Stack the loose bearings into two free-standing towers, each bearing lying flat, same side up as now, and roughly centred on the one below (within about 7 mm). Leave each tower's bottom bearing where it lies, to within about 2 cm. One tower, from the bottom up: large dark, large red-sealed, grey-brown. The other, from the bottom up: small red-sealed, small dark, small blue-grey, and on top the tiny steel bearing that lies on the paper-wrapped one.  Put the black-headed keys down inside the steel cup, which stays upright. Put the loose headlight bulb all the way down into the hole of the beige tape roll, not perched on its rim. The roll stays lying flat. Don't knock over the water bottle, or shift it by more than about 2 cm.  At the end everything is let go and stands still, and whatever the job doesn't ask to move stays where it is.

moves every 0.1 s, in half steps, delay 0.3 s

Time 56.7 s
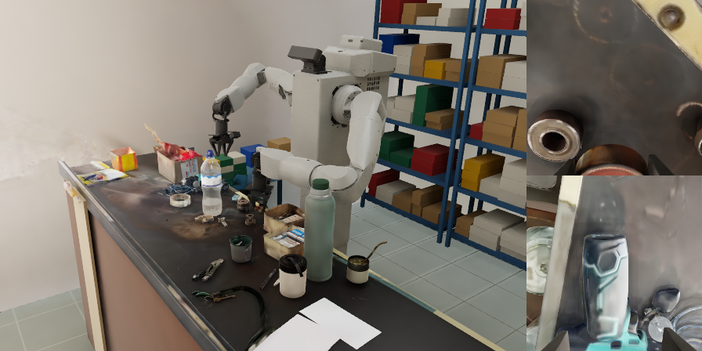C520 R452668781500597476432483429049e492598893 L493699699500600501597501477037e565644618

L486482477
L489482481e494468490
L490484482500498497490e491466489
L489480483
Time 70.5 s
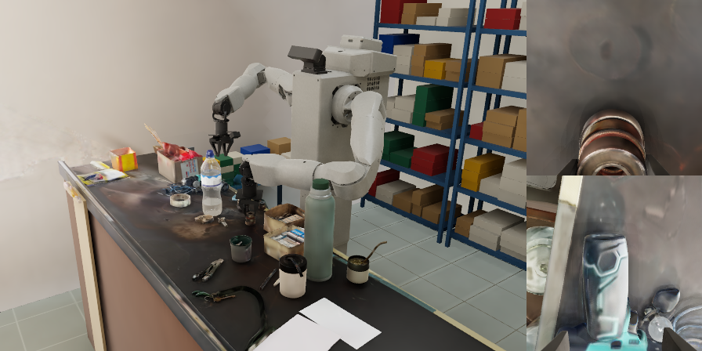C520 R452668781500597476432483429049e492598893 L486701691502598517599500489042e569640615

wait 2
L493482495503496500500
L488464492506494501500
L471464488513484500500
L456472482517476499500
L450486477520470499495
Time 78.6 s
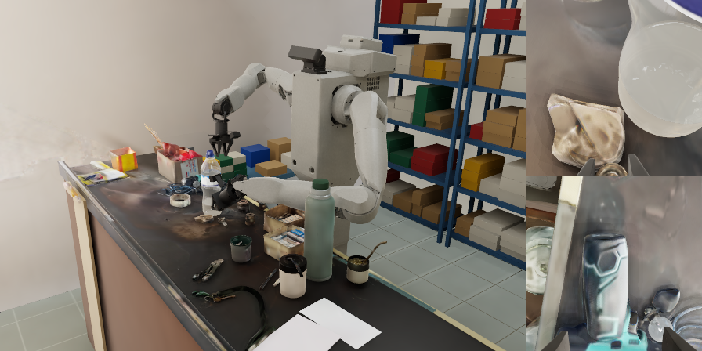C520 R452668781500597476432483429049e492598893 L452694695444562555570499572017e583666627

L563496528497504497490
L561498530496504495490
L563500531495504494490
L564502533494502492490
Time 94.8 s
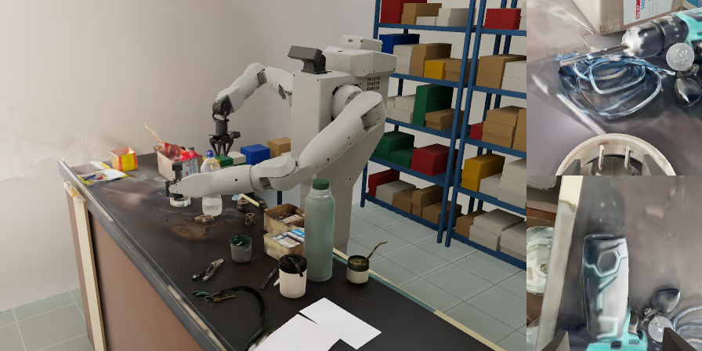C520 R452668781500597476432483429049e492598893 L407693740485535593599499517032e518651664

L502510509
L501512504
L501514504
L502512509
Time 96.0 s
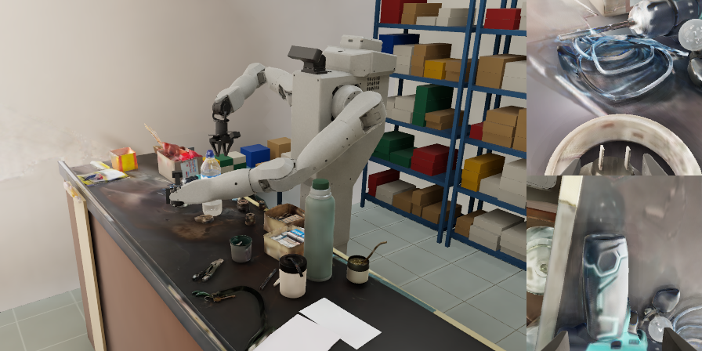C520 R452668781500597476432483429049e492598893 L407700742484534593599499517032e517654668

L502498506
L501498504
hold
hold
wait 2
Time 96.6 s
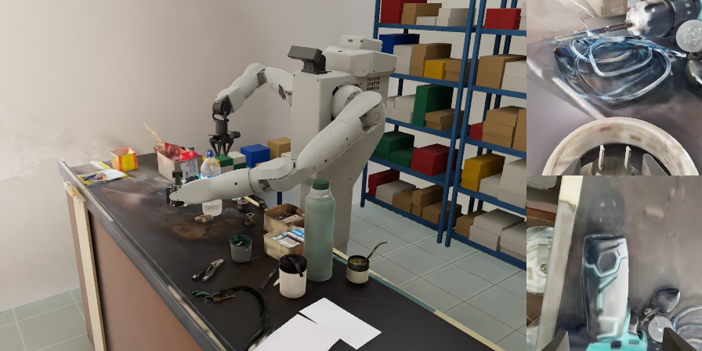C520 R452668781500597476432483429049e492598893 L407700742485534593599499516032e517654668

L500500500500500500514
L500500500500500500509
L500500500500500500506
hold
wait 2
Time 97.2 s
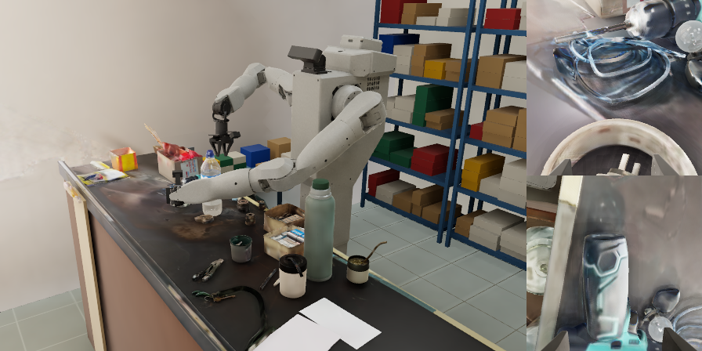C520 R452668781500597476432483429049e492598893 L407700742485534593599499516041e517654668

L500482500
L500462500
L497446497
L492434491
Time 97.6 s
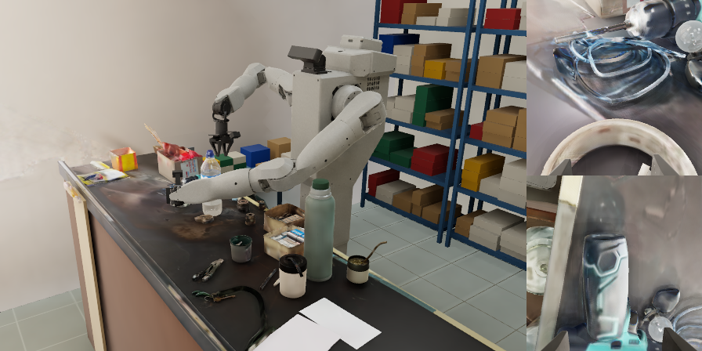C520 R452668781500597476432483429049e492598893 L407700743485534593599500516041e517653668

L478434477500496500515
L469440469500496500515
L478466480500498500509
L491488489
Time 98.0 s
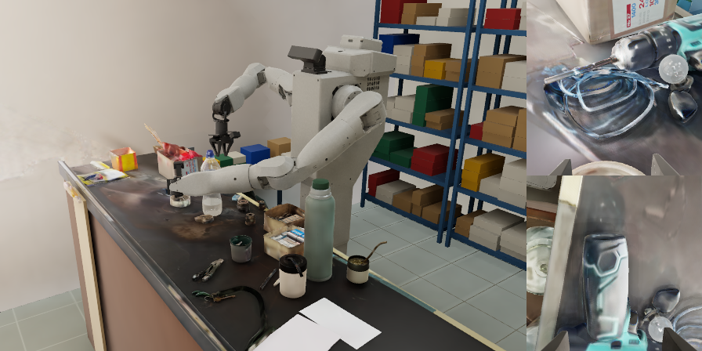C520 R452668781500597476432483429049e492598893 L407688745487534593599500514047e517650665

L497498497
L503504500
L502504499
hold
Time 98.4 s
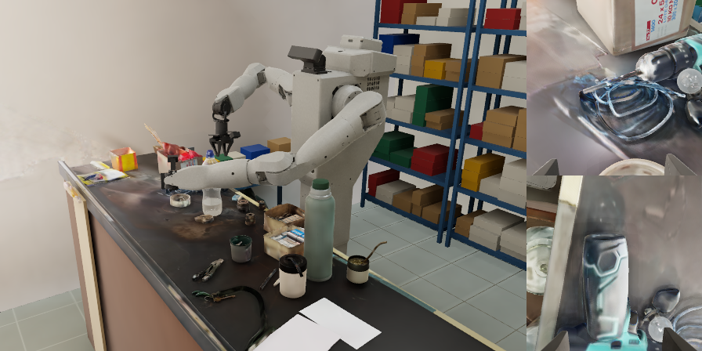C520 R452668781500597476432483429049e492598893 L403683740485534593599501516055e515647664

hold
hold
hold
hold
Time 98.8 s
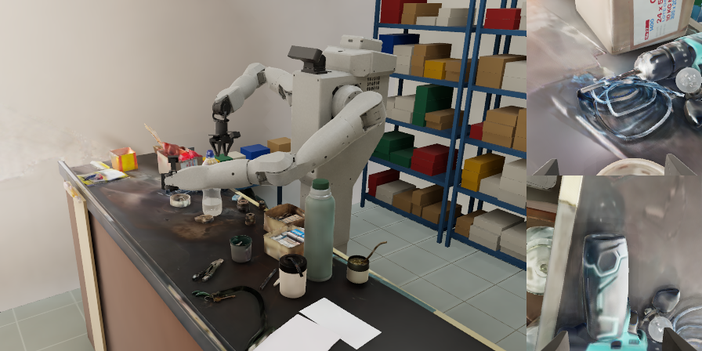C520 R452668781500597476432483429049e492598893 L403683740485534593599500516055e515647664

hold
hold
hold
hold
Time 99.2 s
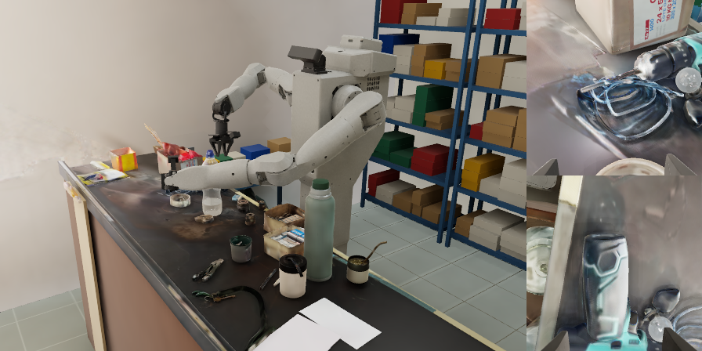C520 R452668781500597476432483429049e492598893 L403683740485534593599500516055e515647664

hold
hold
hold
hold
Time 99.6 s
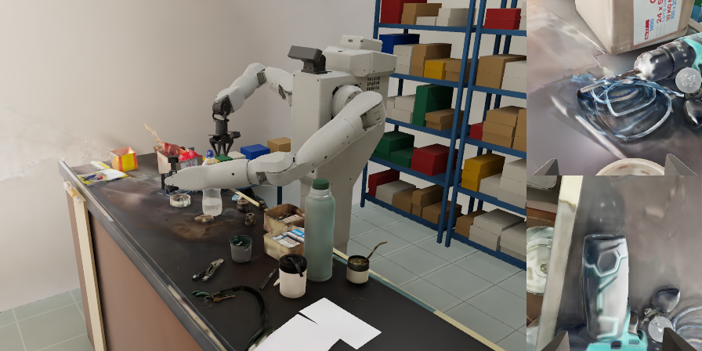C520 R452668781500597476432483429049e492598893 L403683740485534593599500516055e515647664

done
